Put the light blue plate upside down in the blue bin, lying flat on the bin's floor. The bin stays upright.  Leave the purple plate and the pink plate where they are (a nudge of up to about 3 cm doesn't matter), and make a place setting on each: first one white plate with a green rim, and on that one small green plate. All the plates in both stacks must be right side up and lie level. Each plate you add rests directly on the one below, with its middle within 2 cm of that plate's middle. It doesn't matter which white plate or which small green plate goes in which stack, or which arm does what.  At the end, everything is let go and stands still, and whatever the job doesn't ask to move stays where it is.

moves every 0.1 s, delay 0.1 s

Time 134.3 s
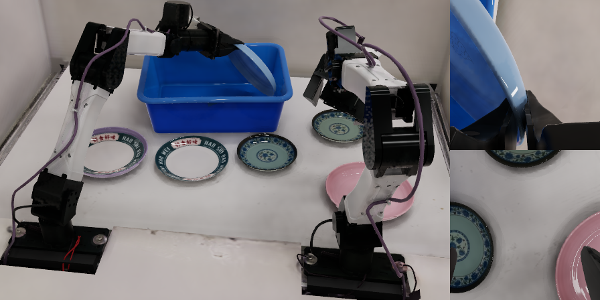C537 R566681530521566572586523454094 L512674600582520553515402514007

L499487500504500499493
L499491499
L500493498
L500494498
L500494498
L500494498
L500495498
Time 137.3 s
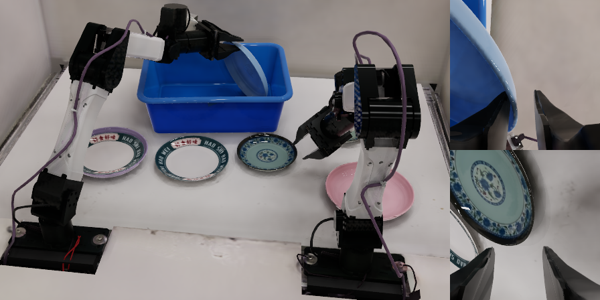C537 R545709525465578552555562444036 L510678599582518554516402509024

R485500499499498512500 L467545480485499518517
R490497498500498508500 L465552477484500521525
R493498497500498506500 L466562476483500522514
R494499496499498505500 L471572477483500522518
R495500496499499504500 L475579478482500522510
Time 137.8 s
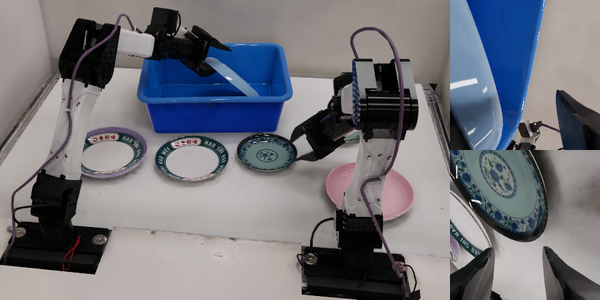C537 R542709526458575551551566445036 L500688594577540551534408521056

R496501496499499503500 L480575480483500520512
R498501496 L484570484485500518506
R499500498 L486568487485500516507
L489569489485499514500
L491559490485499514509
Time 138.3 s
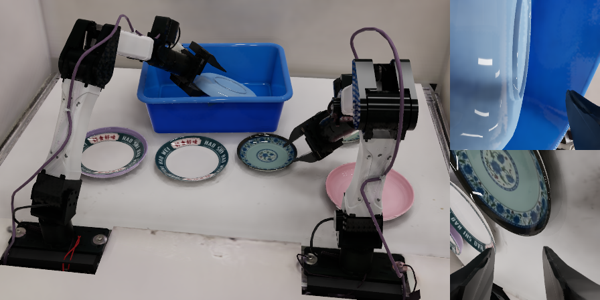C537 R541709525456574550550567445036 L495703590568558546549418530071

L493545492486499514506
L492532492485499517513
L491527491484500519510
L485529482482500520512
L478536472480500520506
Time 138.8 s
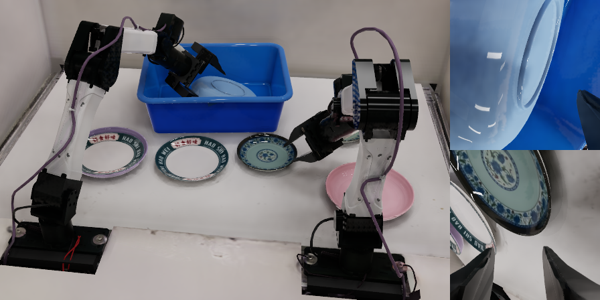C537 R541709525456574550550567445036 L493703593558569543559428536087

L477530467481500517500
L479515471483500513500
L483492476489500509490
L484472479493500505490
L471462476497502502476
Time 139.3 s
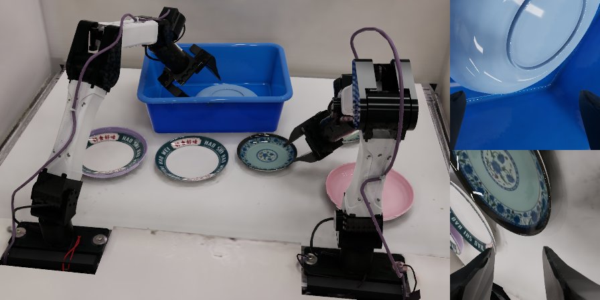C537 R541709525456574550550567445036 L488703586550580533567440544082

L457455473500503501482
L443456471504504498483
L434465468504505495495
L445484469501506496500
L462496475498507497500
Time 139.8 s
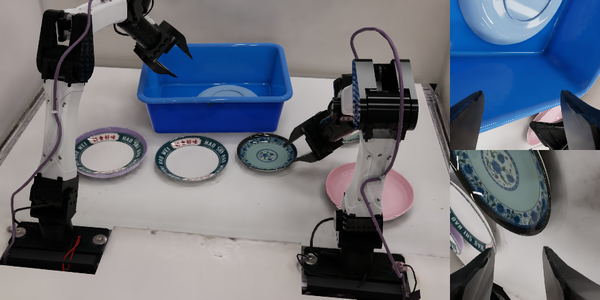C537 R541709525456574550550567445036 L467679579552574543565433536061

L485509482496507498500
L499519483493507499500
L504523483491505499500
L503522485491503499500
L502521486491502499500
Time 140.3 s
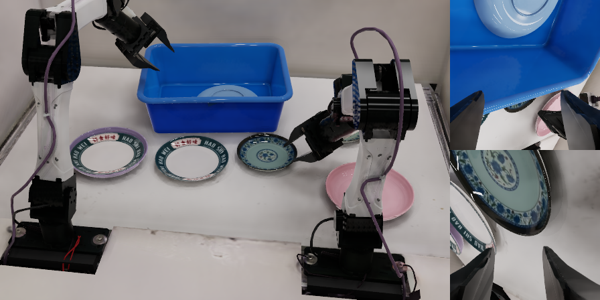C537 R541709525456574550550567445036 L463677578554572544566431531061

L502520487491502499500
L502516489493502499500
L501510493495501500500
L501508496496501500500
L500506498
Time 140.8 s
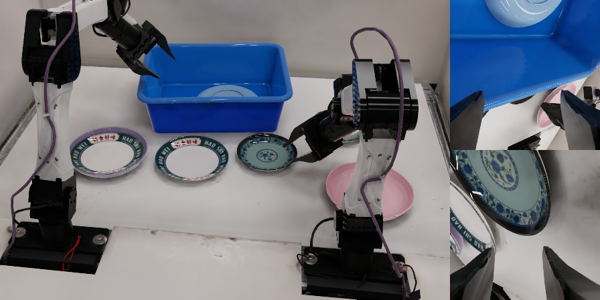C537 R541709525456574550550567445036 L463680574556574538566433534061

L501505500
L501504501
L500504502
L500504502
L500503502
L500501502
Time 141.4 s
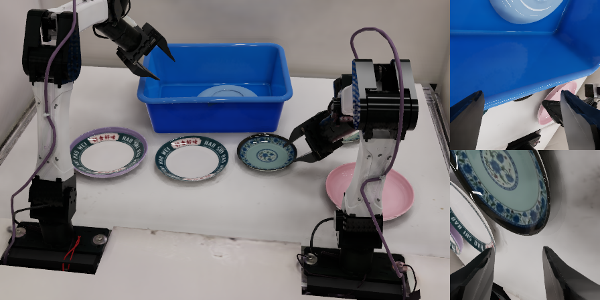C537 R541709525456575550550567444036 L463682574556574536566433535061

L500499502
L500497501
L500497501
L500497502
L500497502
R500511501 L500497501
R500522502 L500497501
R500533502 L500497501
R500542500 L500497501
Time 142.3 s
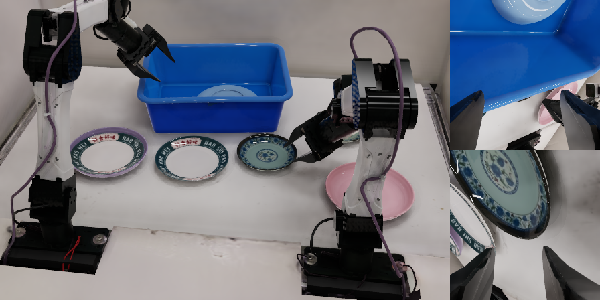C537 R542713525456575550550567444036 L463682574556575536566433535061

R499535501 L500498501
R498525505
R495512510504500500494
R492508511503500500495
R490509509501500500493
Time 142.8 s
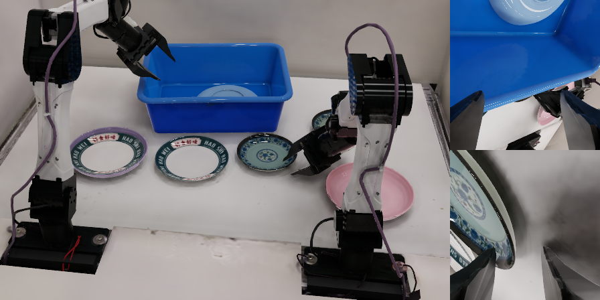C537 R542721527456574551549567444031 L463681574556574537566433535061

R487508510
R486508511500499499494
R486507511
R491507507499499499490
R495506503499499499492
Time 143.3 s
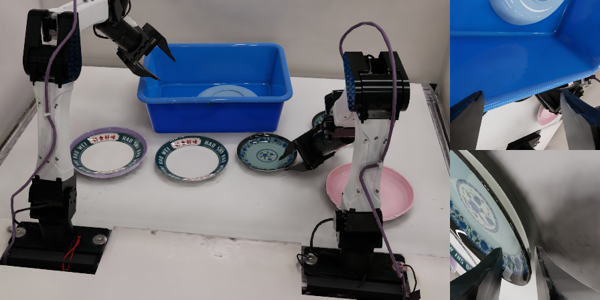C537 R538722530456574551548568444022 L463681574556574537566433535061

R500505498500499499478
R502502496500499499482
R502500495500499499491
R501499494500498499495
R500488490503498502495
